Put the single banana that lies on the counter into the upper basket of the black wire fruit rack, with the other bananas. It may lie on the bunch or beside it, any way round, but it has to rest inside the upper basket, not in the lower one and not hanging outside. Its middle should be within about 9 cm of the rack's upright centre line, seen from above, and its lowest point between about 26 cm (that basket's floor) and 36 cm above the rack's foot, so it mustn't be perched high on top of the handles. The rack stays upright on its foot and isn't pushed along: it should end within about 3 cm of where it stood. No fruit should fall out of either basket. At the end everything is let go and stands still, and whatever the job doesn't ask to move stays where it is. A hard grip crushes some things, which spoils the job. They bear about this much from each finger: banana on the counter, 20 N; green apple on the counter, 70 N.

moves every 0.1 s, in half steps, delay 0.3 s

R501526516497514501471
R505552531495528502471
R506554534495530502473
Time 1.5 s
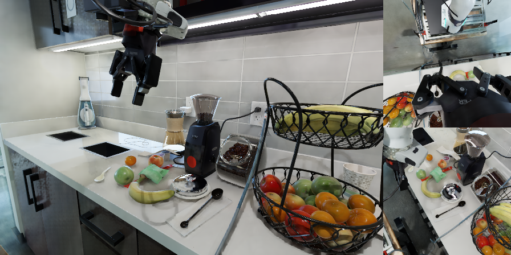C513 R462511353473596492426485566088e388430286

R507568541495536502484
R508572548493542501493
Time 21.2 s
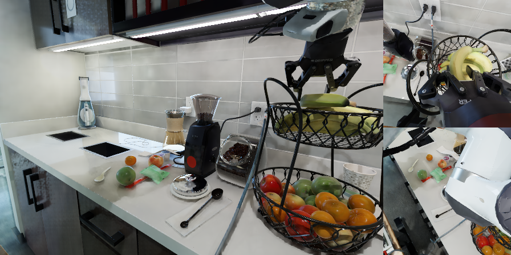C513 R577506370525583550592496460054e441439325

hold
hold
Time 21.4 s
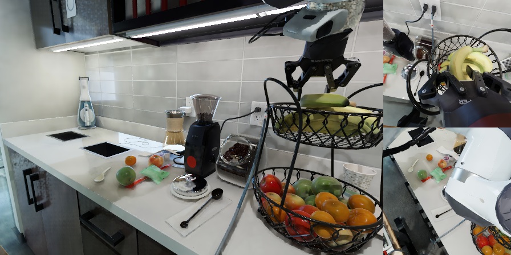C513 R577507370525583550591497460054e441439325

R494478489
R489454477
R477428459500500500534
R467410443500500500534
R456404429498500499532
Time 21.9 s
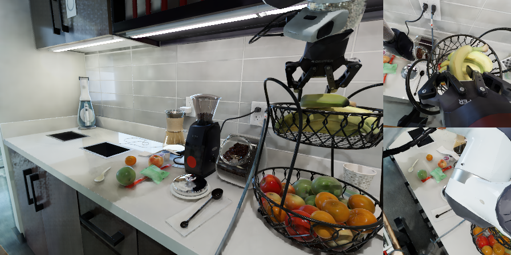C513 R577506369525583550591497460054e441439324

R448408423497500501522
R456438444497500501513
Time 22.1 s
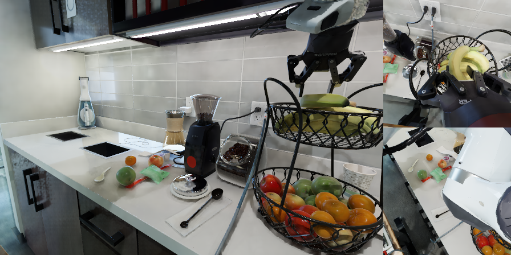C513 R576500366525582551591497460066e439437323

R466468469
R477496487
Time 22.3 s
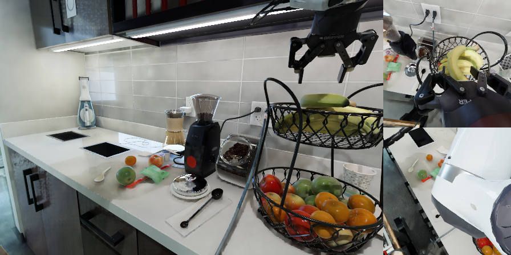C513 R574493360525582551592497460084e437435320

R484510497
R486512498
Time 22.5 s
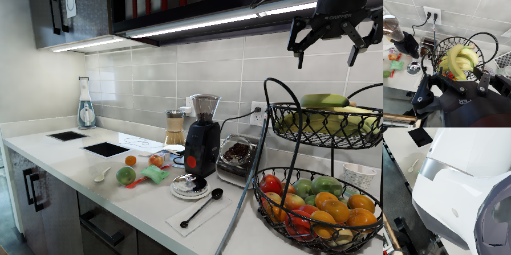C513 R572488356526582552592497460088e434434318

R487508499
R488502501
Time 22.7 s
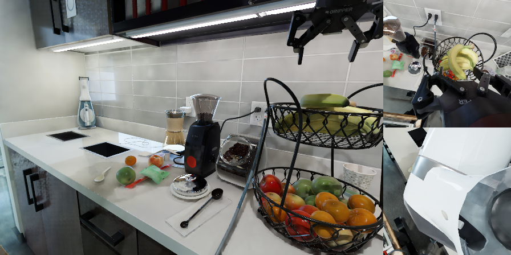C513 R571488356525582552592497460088e434434318

R490496502
R495494502
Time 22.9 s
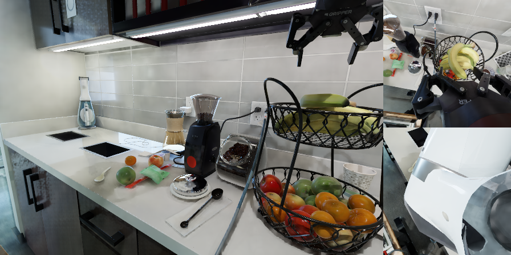C513 R571489356525583551592497460088e434434318

R497494501
hold
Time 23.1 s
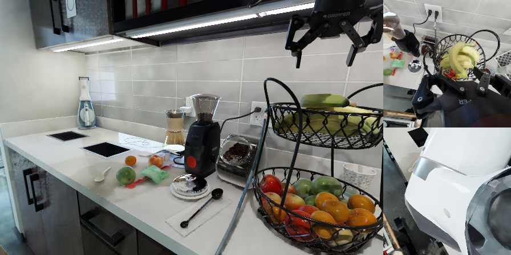C513 R570489356524583550592497460088e433433317

R504500500
R505502498
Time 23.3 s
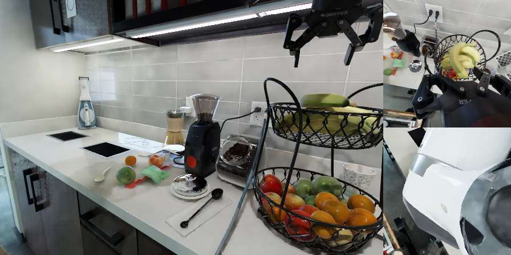C513 R569489356524583550592497460088e433433317

R504502500
R504502500
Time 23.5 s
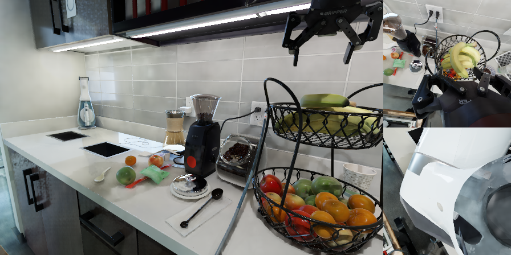C513 R569488356524583550592497460088e432433317

hold
hold
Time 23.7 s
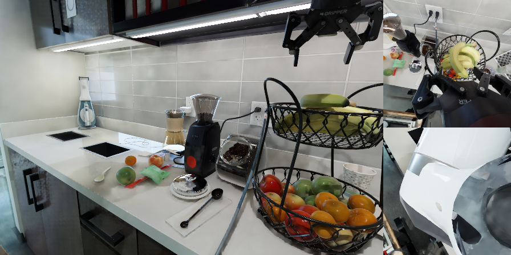C513 R569489356525583550591497460088e432433317

hold
hold
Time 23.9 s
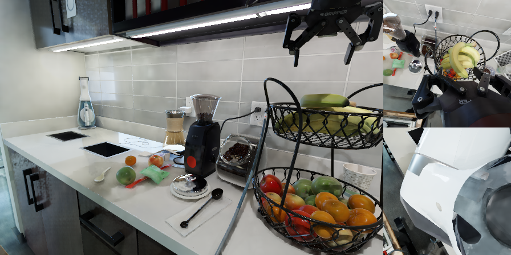C513 R569489356525583550591497460088e432433317

hold
hold
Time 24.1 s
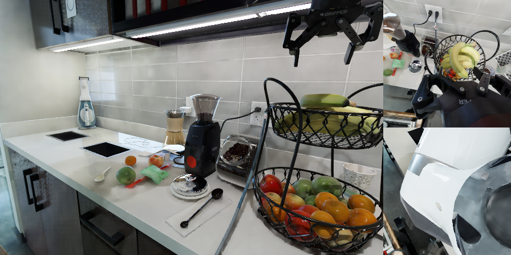C513 R569489356525583550591497460088e432433317

hold
hold
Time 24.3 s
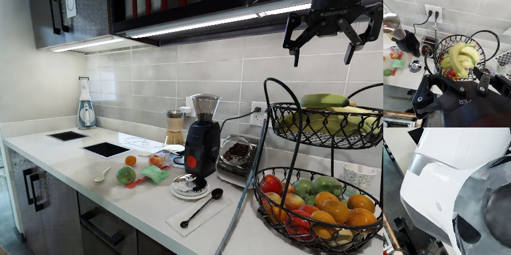C513 R569489356525583550591497460088e432433317

hold
hold
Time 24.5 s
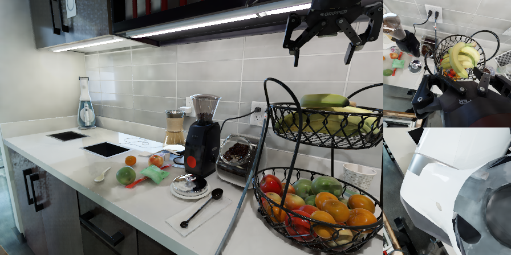C513 R569489356525583550591497460088e432433317

hold
hold
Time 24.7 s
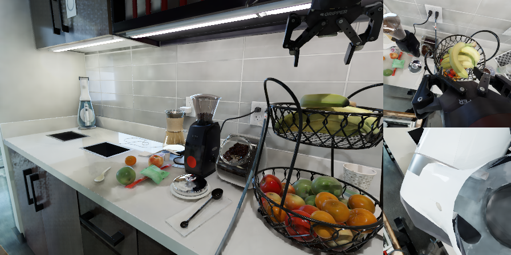C513 R569489356525583550591497460088e432433317

hold
hold
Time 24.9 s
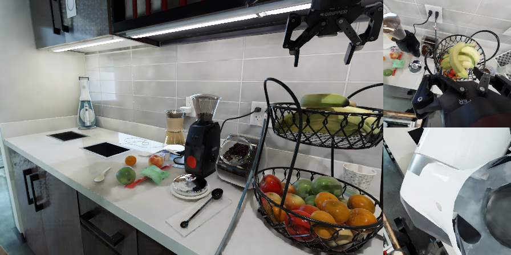C513 R569489356525583550591497460088e432433317

done
